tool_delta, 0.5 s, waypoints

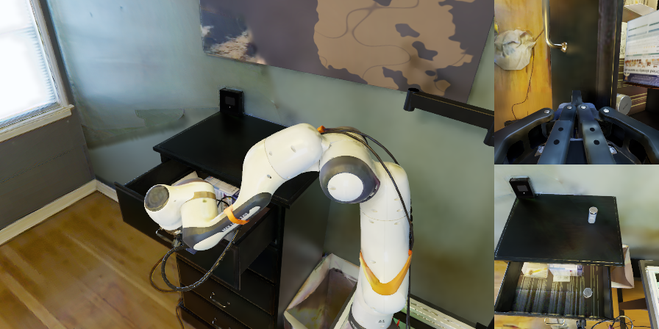R -181 860 885, 13 86 49, 50 -48 72, 0. Camera 791, 0 55 84, 100 0 0

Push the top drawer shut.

R488591557482512496501
